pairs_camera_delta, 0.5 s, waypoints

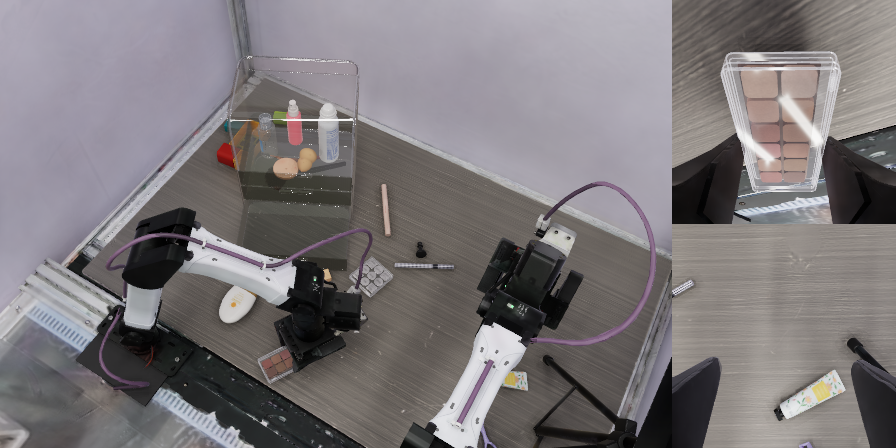R 329 115 1105, 40 -20 90, 86 43 -28, 88. L -81 254 1233, 0 53 85, 48 74 -46, 52. Camera 1215, 0 -54 -84

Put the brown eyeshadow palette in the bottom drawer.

R: position x=+0 y=+0 z=+0 grip=+1 | L: position x=+3 y=-11 z=-12 rotation rx=-0.2 ry=+1.7 rz=-0.8 grip=-20
